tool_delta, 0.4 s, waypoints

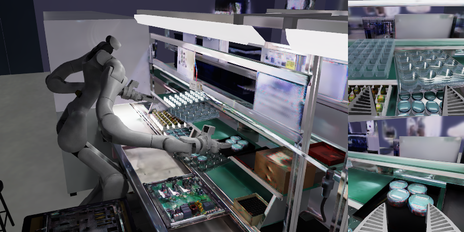R 265 690 1472, 64 29 71, 75 -1 -67, 67. L -141 633 2069, 87 34 36, 38 0 -92, 119. Camera 937, 0 34 94, 100 0 0

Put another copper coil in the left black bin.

R453391486517500497501
